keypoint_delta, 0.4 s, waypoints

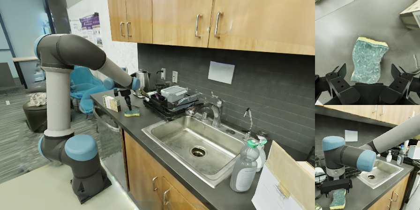R -209 506 1087, 18 98 5, -27 0 96, 85. Camera 695, 0 41 91, 100 0 0

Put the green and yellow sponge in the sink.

R505535500499499499499500499
